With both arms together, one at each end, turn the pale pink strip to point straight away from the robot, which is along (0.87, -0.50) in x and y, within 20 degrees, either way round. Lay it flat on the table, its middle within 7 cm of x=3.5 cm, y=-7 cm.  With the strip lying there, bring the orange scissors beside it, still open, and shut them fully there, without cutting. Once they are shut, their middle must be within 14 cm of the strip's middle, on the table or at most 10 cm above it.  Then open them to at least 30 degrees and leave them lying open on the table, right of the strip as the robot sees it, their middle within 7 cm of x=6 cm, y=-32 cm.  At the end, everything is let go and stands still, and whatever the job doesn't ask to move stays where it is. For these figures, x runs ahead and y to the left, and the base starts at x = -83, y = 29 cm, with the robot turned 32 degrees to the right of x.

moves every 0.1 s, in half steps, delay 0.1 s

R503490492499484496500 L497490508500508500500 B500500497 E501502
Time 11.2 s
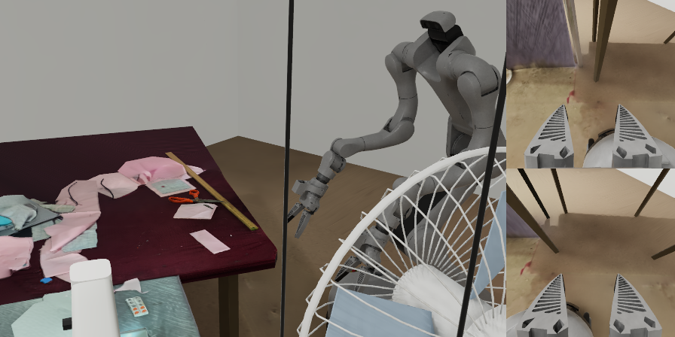C520 R541762777450585484467498594119e658659804 L581764665453587485469499595119e697659692 E500533

R505478485499470491500 L496476513498516499500
R503470486501462490490 L497472514499520497490
R499468489505462491490 L500472513499520497490
R497468491507462492491 L498472512499520497489
R495466490508462494500 L494470511499518497495
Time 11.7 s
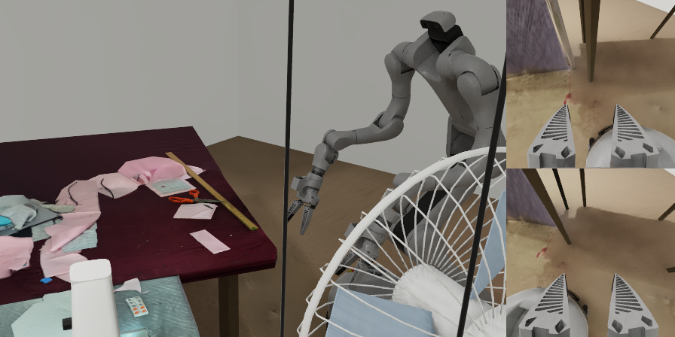C520 R544758772463589473443501582107e650660816 L580759669451587492483499598107e698658686 E500533

R495466490508462494492 L495470509499518497491
R495466490508462494495 L492468510498520499495
R492466493508462496492 L492468510498520499492
R492466493509462497495 L492470510499520497495
R491464491509462497492 L492470512501520498491
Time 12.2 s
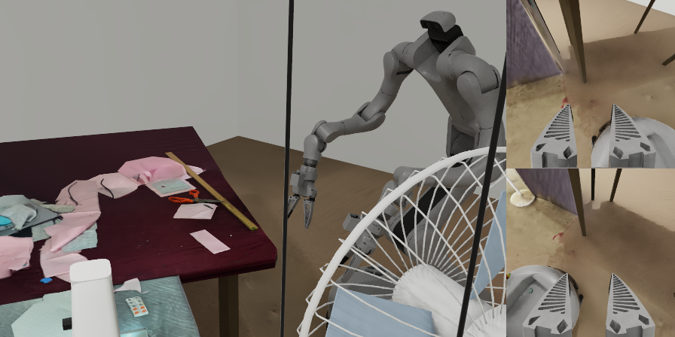C520 R546751767479592468419502558094e634656829 L578751673452588500500500600094e697655677 E500533

R486462491509464497495 L490468511500520500494
R484462492511464499492 L490468511498520499491
R482462490510462501495 L490468511499520497495
R482462490510462501492 L490468511499518497492
R480460489510464501495 L489468509498518499494
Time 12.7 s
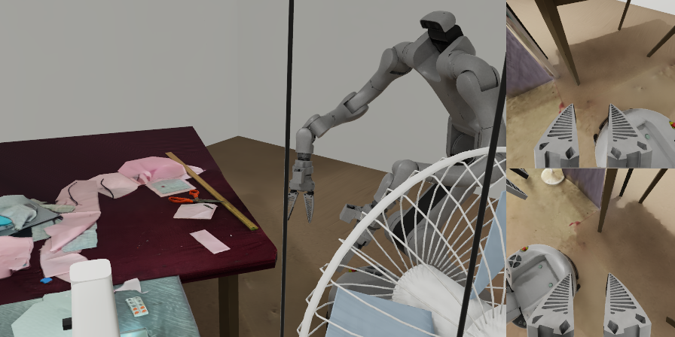C520 R548744763494595471404502527080e617648835 L576744678454588509517499599080e694651667 E500533

R481460487509464503492 L487468513500520500491
R480460485509462503500 L488468511500520500495
R484460484509462503493 L489466509498520499492
R481458481509464505500 L488466511498520499494
R485460480509464505492 L486466510498518499491
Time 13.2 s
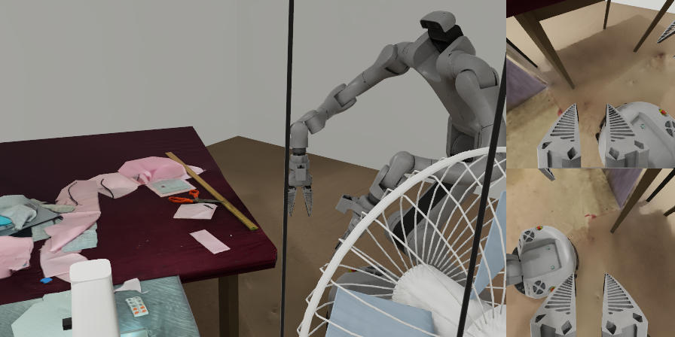C520 R549737760503598479400502495066e603640835 L574737682456588516534499594066e689646658 E500533

R488462479507462504495 L485468508498518499494
R488462479507462504492e444452490 L484468510499520497492
R492464480509462505495e442448489 L484466510498520499495
R477454480508462509492 L482464504498518499491
R481454475508462509495 L482464509500518500494
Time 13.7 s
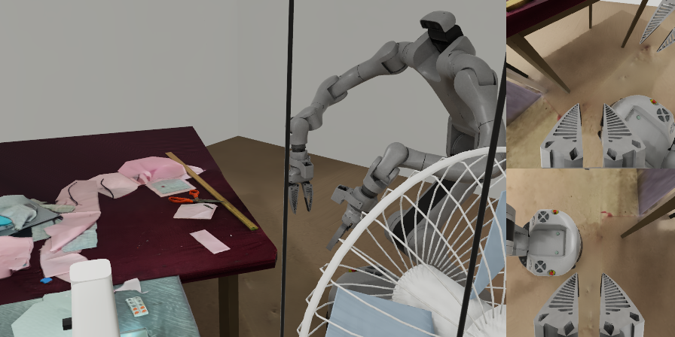C520 R550730757507599489407502462052e592631832 L571730686461589523549499587052e681639650 E500533

R492462474508460507492 L480464508499520502492
R496464473506460506495e458452482 L480466510497520501495
R495464477506462506492e456446486 L480464510497520501491
R482454473505462510495 L477462507499520502494
R489458471505460510500 L477464507499520502495
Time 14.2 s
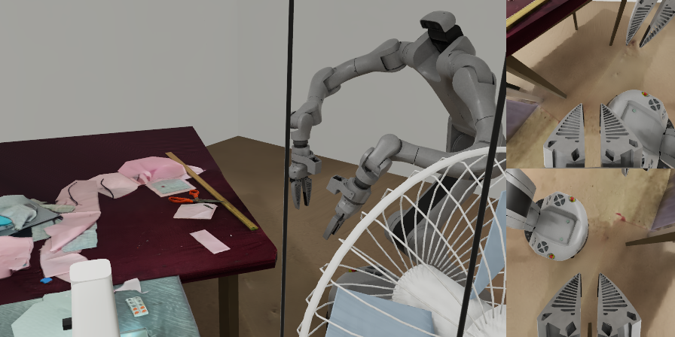C520 R549722752504600498425502434038e584622828 L568722690466590529563499577038e673632644 E500533

R497464476506460508500 L476464509498518499500
R499466477506462508500e469450485 L476462509497518501500
R499466478505462510500e466442487 L473460504497518503500
R489456471503460511500 L475464504499520502500
R490458472503460511500 L475464506499520502500
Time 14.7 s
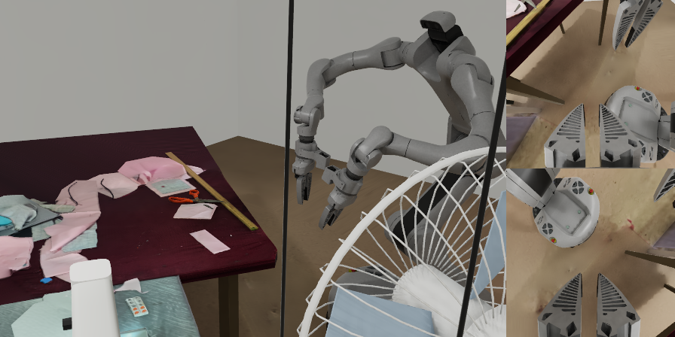C520 R550715748497600503451502413036e578612825 L565715694472590534576498566035e665624640 E500533

R497466478503460509500 L473462506497520501500
R501468479503460509500e478444491 L474462508497520501500e458458488
R500468481503460511500e476436490 L470460507497520503500
R491456470500462513500 L469458504499518504500
R490458472498462512500 L470460507499518502500
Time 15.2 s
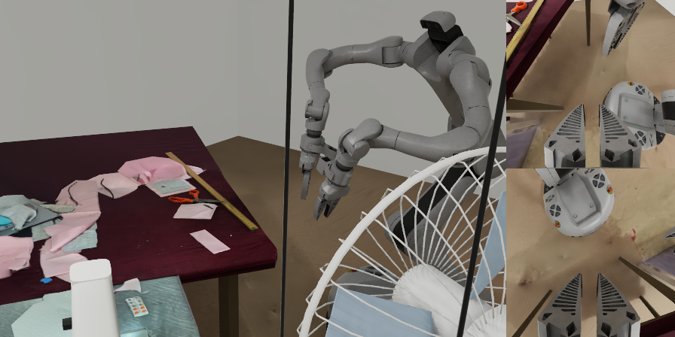C520 R550707743488599503483501401036e573602823 L561707697479590537586498551035e655616638 E500533

R497466478499460510500e486446497 L473464510499520502500e457456496
R500468481499460510500e486438497 L473462512499520504500e457450496
R494460473498460512500 L465456503497520503500
R494462475497460514500 L468458506497520503500
R499468478498462512500 L468460513499520504500
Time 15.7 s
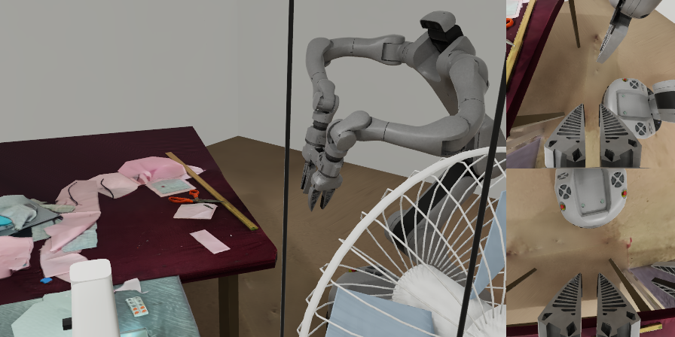C520 R550699737479598497517500401036e571591822 L557700700486591539593498536035e647607637 E500533

R499480489498478506500e496462501 L480474508499512502500e474466502
R499492497499492502500e495472496 L489488503e486474497
R495492496 L489490494
R499496497 L494496498
hold
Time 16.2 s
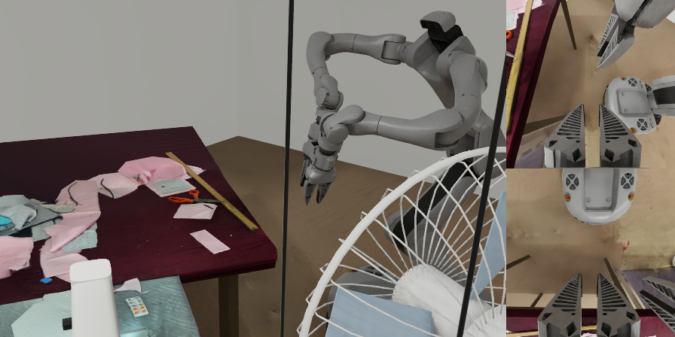C520 R550696735476597493530501405036e570586823 L554696701488591540595499530035e642602638 E500533

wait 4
B505499502
B510499504
B515498505
B519498506
B521497506
B521497506
B521497506
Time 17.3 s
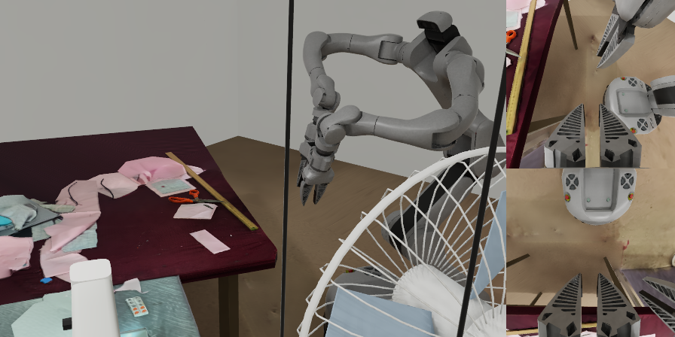C520 R547696733476597493531500405036e566585821 L551696699488591540595500530035e639602637 E500533

B521497506
B521497507
B521496507
B522496507
B522496506
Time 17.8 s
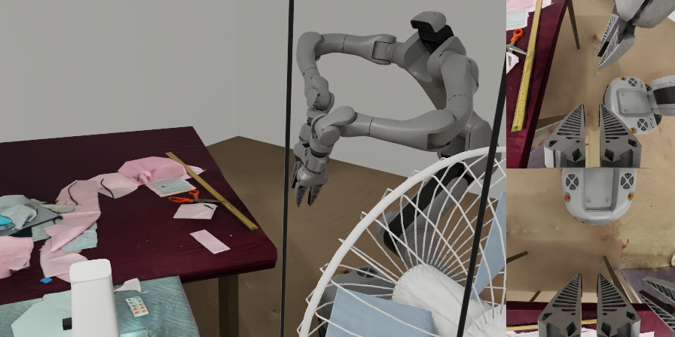C520 R541696730476597492532500405036e559585818 L546696696487591539595500532035e635602635 E500533

B522496506
B522497506
B521497506
B521497506
B521497507
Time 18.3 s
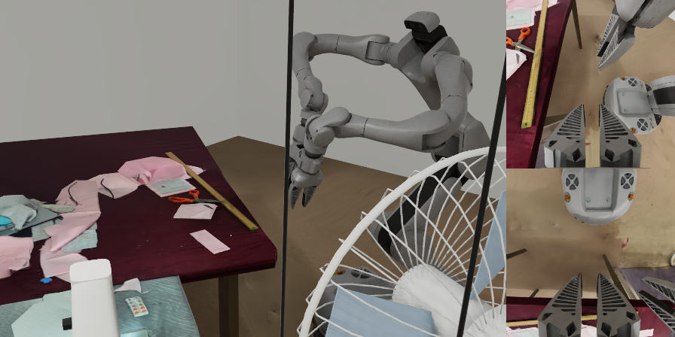C520 R535696726476597492534500406036e552585815 L540696693486591539594500533035e631602633 E500533

B521496507
B521496507
B522496506
B522496506
B522497506
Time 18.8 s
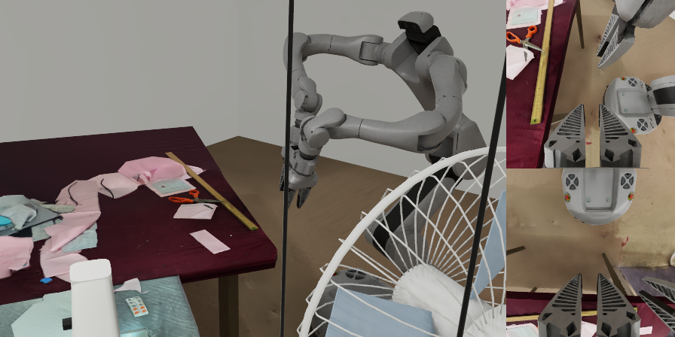C520 R530696723476597491535500406036e545585811 L536696690486591539594500535035e627602631 E500533

B522497506
B521497506
B521496506
B521496506
B521496507
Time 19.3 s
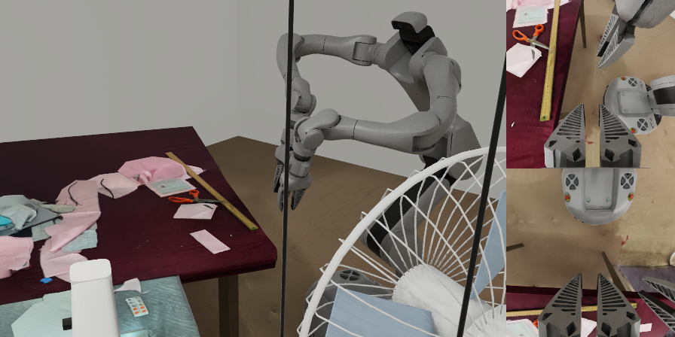C520 R524696719476597491537500407036e538585808 L530696686485591539593500536035e623602629 E500533

B521496507
B521497507
B521497506
B522497506
B522497506
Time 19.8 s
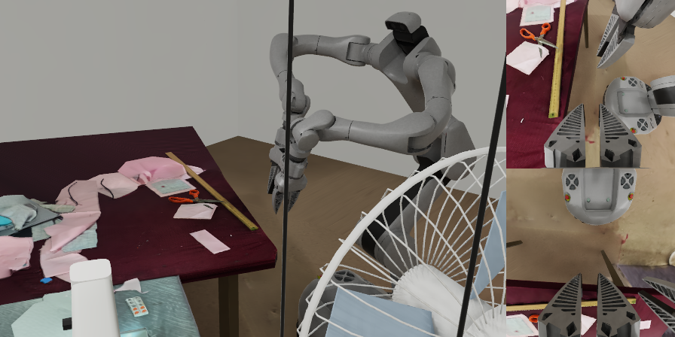C520 R519696716476597491538500408036e531585805 L526696683485591539593500538035e619602627 E500533

B522497506
B522496506
B521496506
B521496506
B521497507
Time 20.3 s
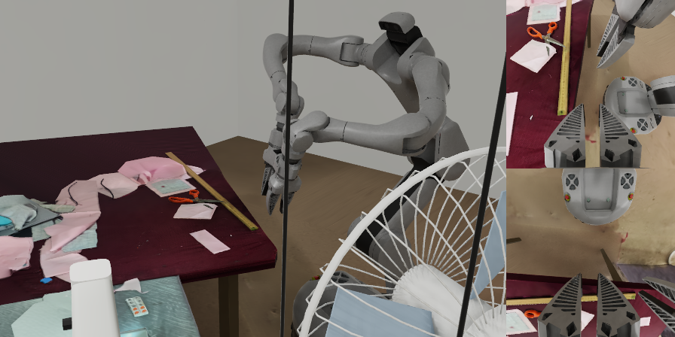C520 R514696712476597490540500408036e524585801 L521696679484591538592500539035e614602625 E500533

B521497507
B521497507
B521497506
B521497506
B522497506
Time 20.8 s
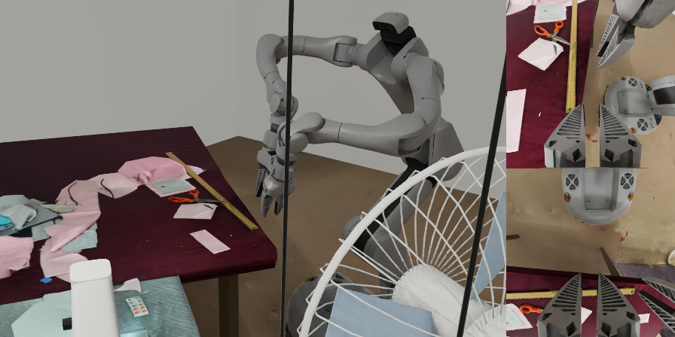C520 R508696708477597490541500409036e518585798 L516696675483591538591500541035e611602623 E500533

B522497506
B522497506
B522497506
B521497507
B521497507
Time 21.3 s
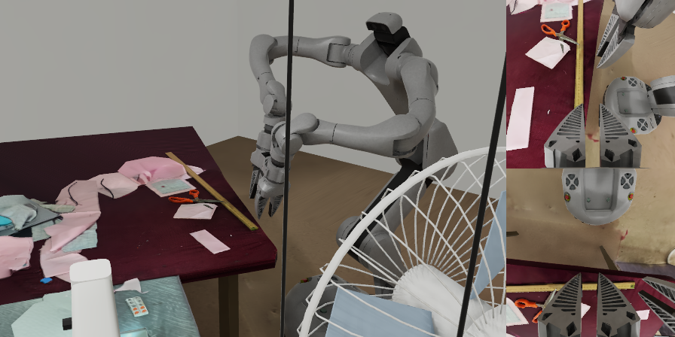C520 R503696705477597490543500409036e511585794 L511696672483591538591500542035e606602621 E500533

B521498506
B521498506
B522498506
B522498506
B522498507
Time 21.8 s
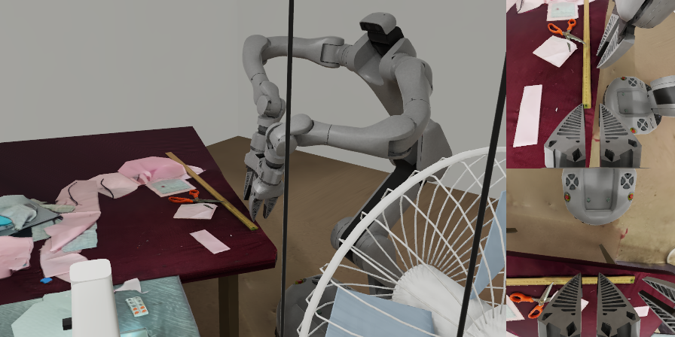C520 R498696701477597489544500410036e504585790 L506696668482591538590500543035e603602619 E500533

B522498507
B522499507
B521499506
B521499506
B521499506
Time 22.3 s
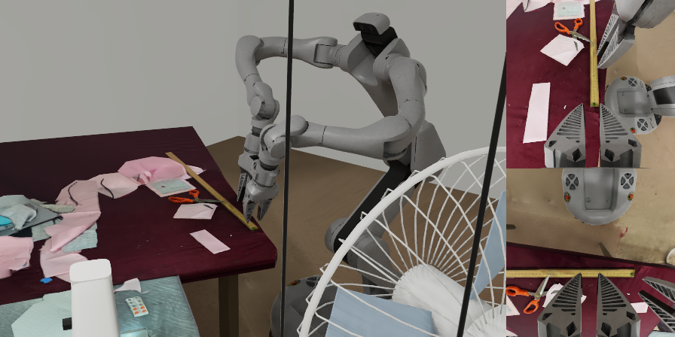C520 R493696697477597489545500411036e498585787 L502696664482591537589500545035e599602616 E500533

B522499506
B522499506
B522499507
B522499507
B522499506
